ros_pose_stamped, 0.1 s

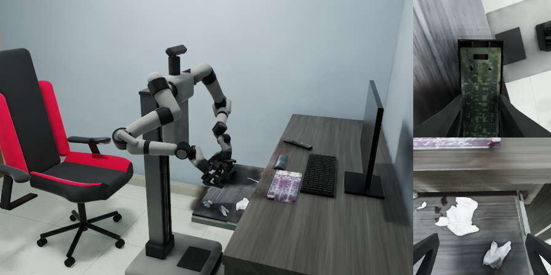R 398 -302 138, 84 -3 -54, -3 -100 1, 89. L 308 -31 32, -7 -22 -97, -95 30 0, 36. Base. Camera 825 -1692 877, -32 88 -34, 94 34 0
right_pose: {position: {x: 0.3982, y: -0.3019, z: 0.1379}, orientation: {x: 0.877, y: -0.012, z: 0.480, w: 0.010}}
right_gripper: {position: 0.0889}
left_pose: {position: {x: 0.3076, y: -0.0309, z: 0.0316}, orientation: {x: 0.587, y: -0.802, z: 0.067, w: 0.095}}
left_gripper: {position: 0.0359}
base: {forward: 0.0000, left: 0.0000, turn_left: 0.000}

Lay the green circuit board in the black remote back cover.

right_pose: {position: {x: 0.3985, y: -0.3018, z: 0.1380}, orientation: {x: 0.877, y: -0.012, z: 0.480, w: 0.009}}
left_pose: {position: {x: 0.3076, y: -0.0309, z: 0.0316}, orientation: {x: 0.587, y: -0.801, z: 0.068, w: 0.094}}
left_gripper: {position: 0.0605}
base: {forward: -0.0003, left: -0.0002, turn_left: 0.001}
